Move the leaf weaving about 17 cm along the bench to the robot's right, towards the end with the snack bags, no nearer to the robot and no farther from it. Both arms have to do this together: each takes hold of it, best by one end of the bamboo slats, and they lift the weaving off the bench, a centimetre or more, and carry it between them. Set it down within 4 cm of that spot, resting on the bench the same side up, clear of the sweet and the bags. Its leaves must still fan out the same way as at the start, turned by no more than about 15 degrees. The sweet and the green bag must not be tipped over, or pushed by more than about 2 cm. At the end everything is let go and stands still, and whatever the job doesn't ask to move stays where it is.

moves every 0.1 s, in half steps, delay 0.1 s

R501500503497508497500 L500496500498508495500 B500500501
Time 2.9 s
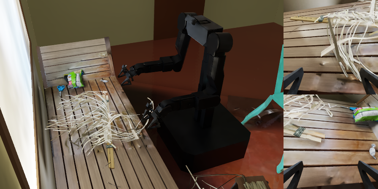C534 R462773699417553482471486595099e572751742 L509773569424553462464514592099e621751604

R501500509492518493500 L499494504497516490500
R507498511486530486500 L499484496491528484495
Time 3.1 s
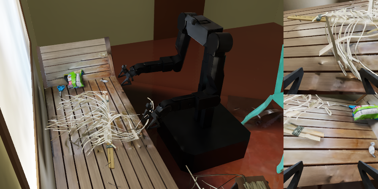C534 R463774700418555485474487596099e573751741 L509774570425556465467515593099e622751603

R509492512479538482500 L498472495488538481495
R505484515474546482493 L489458490484546479492
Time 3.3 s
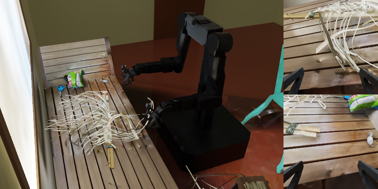C534 R465776703421561492485493599099e574752736 L510775571425561473480518596096e623749598

R502478524473554482493 L484456490483552477495
R507480528473554480493 L487464489481554476493
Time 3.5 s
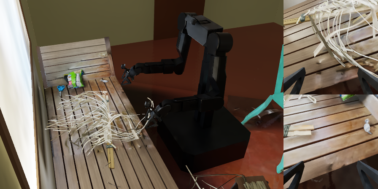C534 R467777705426568500503502600094e575753730 L509771572427566485500522598091e622745588

R510482531474554478500e476496449 L490474488482552474495
R511484540476556479495e468492465 L493490489484550469492
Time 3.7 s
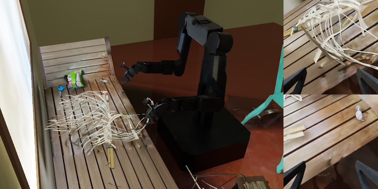C534 R469777709435575508524510597090e574753723 L508767572430572496522527594086e619739579

R510484544478552479500 L490492488484550469495
R515490546477554477494 L488492485483550470493
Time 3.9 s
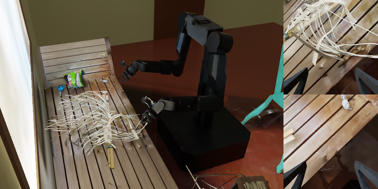C534 R471776715447583515548516586086e570752719 L507766574441580508548527583080e612731569

R519496547475556476500 L491496484483550470495
R522502551475554476495e456488497 L491502484484548469493
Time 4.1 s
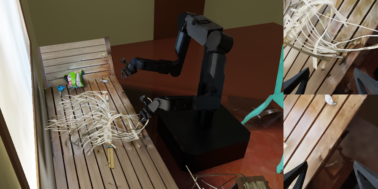C534 R473775719455588516562518577082e567752717 L506765574448585513563527573077e606726565

R527506556476554472500e456488510 L489504483484548469495
R527504573480552472495 L488504485484548469493
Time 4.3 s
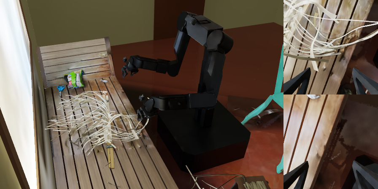C534 R478776722467594513577518561079e564751716 L506765574461590518578523558072e598719562

R522500580477556475500 L487506489484548467495
R522502574481550476495 L483510500487544470494
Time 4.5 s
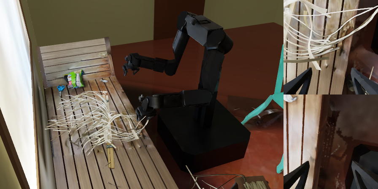C534 R481776732480597513589513544076e559749715 L506765571474595518590517541067e589711560

R528512535470548478500 L479508516492540476500e399404508
R526516509474534482500 L486508514492532480500e418412509
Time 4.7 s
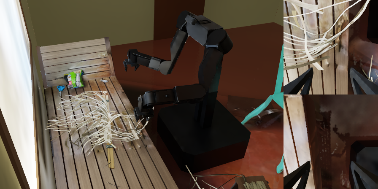C534 R483775741489599511596508527073e554745706 L504766572485597520596509526064e579703560

R520514516481528487500 L497508486483524481500
R515510516491518488500e461466467 L497506497491514488500
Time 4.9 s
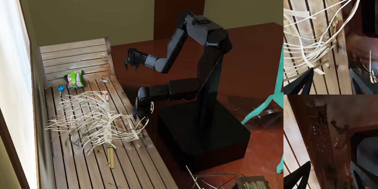C534 R487776744496600504599503513072e547740697 L504767572495598517599502513063e571693561

R505506504492510493500e466468471 L496504505494510494500
R496500492492504497500 L495502507497506497500e480478508
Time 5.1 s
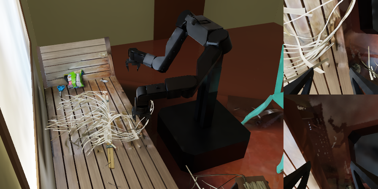C534 R487776746498600502600501508072e544738695 L504768572498599516599500510063e568691562

R499504491 L493498502e485480505
R501506492 L494494494494502500500
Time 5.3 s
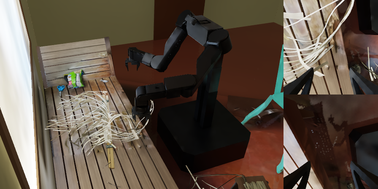C534 R487776746498600501600502508072e543737695 L504768573499599517600500510063e568690562

R501504492 L494498498
R502504494 L496498501
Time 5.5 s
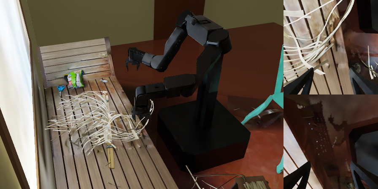C534 R487776746499600501600501508072e543737695 L503768572499599515600500509063e567689562

R498502493 L497498503
R498500493 L495498502
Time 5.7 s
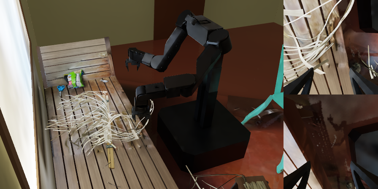C534 R487777746499600500600500508072e543737695 L503768572499599515600500509063e567689562

R498498495 L494498504
L497498503
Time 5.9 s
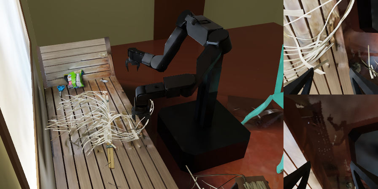C534 R487777745500600500600500509072e543737695 L503768573499599515600500509063e567689562

hold
hold
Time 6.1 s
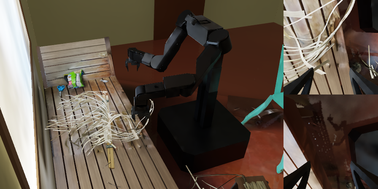C534 R487777745500600500600500509072e543736694 L503767573499599514600500509063e567689562

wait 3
B505502501
B509504502
B514506502
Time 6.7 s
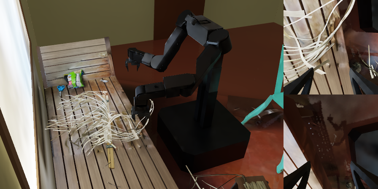C534 R487777745500600500600500509072e543736694 L503767573499599514600500509063e566689562

B518507503
B519508503
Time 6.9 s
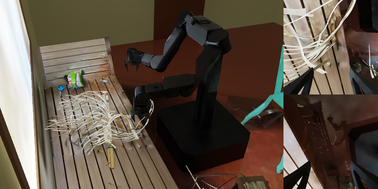C534 R486777744500600500600500509072e542736693 L502767571499599514600500509063e566689561

B519508503
B519509502
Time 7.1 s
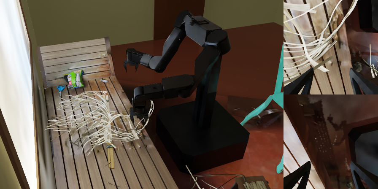C534 R484777742500600500600500509072e540736691 L500767569499599514600500510063e564689559

B519509502
B519509503
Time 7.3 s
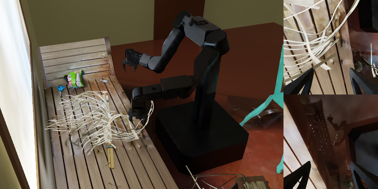C534 R482777740500600500600500509072e538736689 L499767568499599514600500510063e562689558

B519509503
B519508503
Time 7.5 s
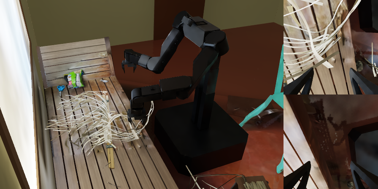C534 R480777738500600500600500510072e536736687 L497767565499599514599500510063e561689556

B519508503
B519508502
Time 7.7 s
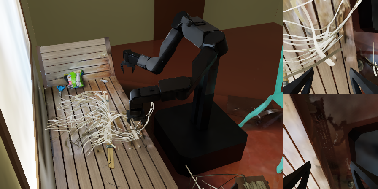C534 R478777735500600500600500510072e534736685 L496767563499599514599500510063e559689554

B519509502
B519509502
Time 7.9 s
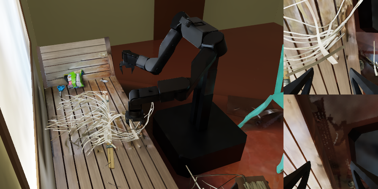C534 R475777733500600500599500510072e532736683 L494767561499599514599500511063e557689552

B519509503
B519509503
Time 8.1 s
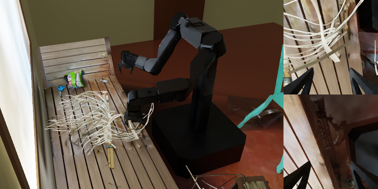C534 R474777732500600500599500510072e530736682 L492767560498599514599500511063e556689550

B519508503
B519508503
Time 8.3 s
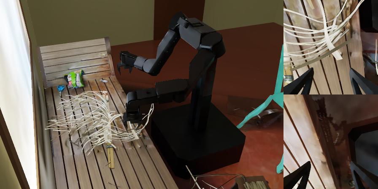C534 R472777729500600500599500511072e529736680 L491767557498599514599500511063e555689548

B519508503
B519509502
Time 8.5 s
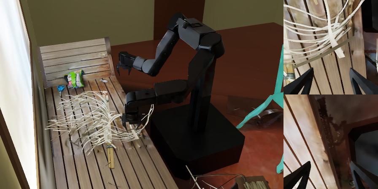C534 R470777727500600500599500511072e527736678 L489767555498599514599500511063e553689546

B519509502
B519509502
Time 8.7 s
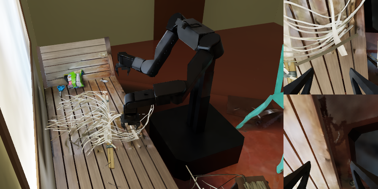C534 R468777725500600500599500511072e525736676 L488767553498599514599500512063e552689545

B519509503
B519508503
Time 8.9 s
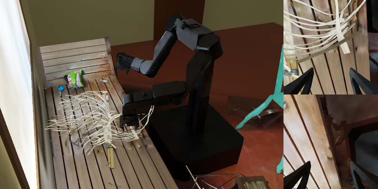C534 R466777723500600500599500511072e523736674 L486767551498599514599500512063e550689543

B519508503
B519508503
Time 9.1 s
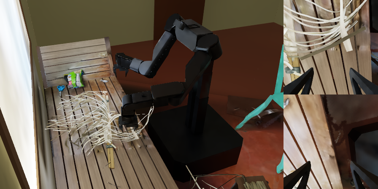C534 R464777721500600500599500512072e521736672 L485767549498599514599500512063e549689541

B519509502
B519509502
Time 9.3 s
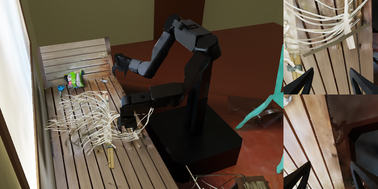C534 R461777719500600500599500512072e519736670 L483767547498599514599500512063e547689539

B520509503
B520509503
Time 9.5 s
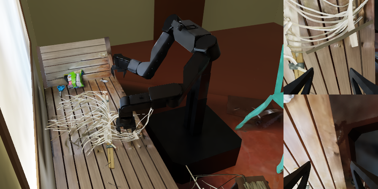C534 R460777717500600500599500512072e517736668 L481767545498599514599500513063e545689537

B520508503
B519508503
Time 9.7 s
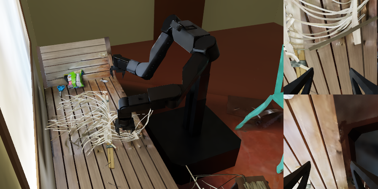C534 R458777715500600500599500512072e516736666 L480767543498599514599500513063e544689535

B519508502
B519508502
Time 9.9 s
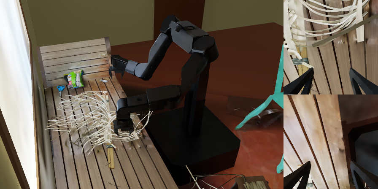C534 R456777713500600500599500513072e514736664 L479767541498599514599500513063e543689533

B519509502
B519509503
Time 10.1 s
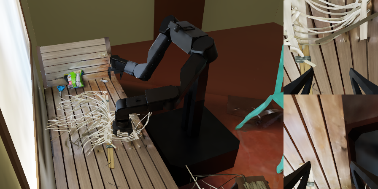C534 R454777711500600500599500513072e512736662 L477767539498599514599500513063e541689532

B519509503
B519509503
